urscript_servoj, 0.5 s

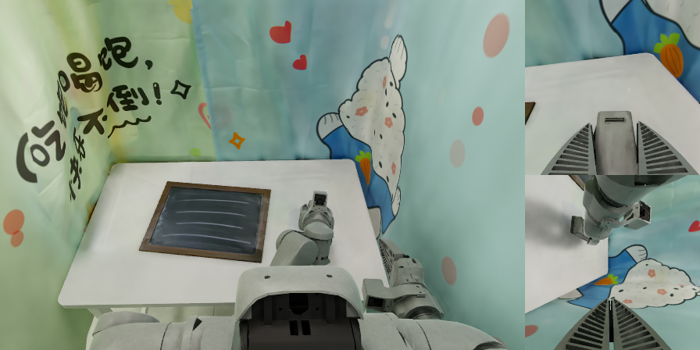R joints -131 3 13 -168 -79 4 18, 337 -270 211, 93 -2 -36, 36 1 93, 1. L joints 45 -14 39 -103 -22 57 48, 565 -137 55, 77 -14 -62, -17 -99 0, 58. Camera -117 32 960, 68 1 -73, -1 -100 -1
servoj([-2.2923, 0.0540, 0.2204, -2.9289, -1.3848, 0.0759, 0.3145]) # right
rq_move(253) # right
servoj([0.7813, -0.2506, 0.6880, -1.7922, -0.3903, 0.9929, 0.8456]) # left
rq_move(133) # left

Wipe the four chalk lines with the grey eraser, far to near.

rq_move(250) # right
servoj([0.7752, -0.1926, 0.6272, -1.8677, -0.4186, 1.0489, 0.8038]) # left
rq_move(140) # left
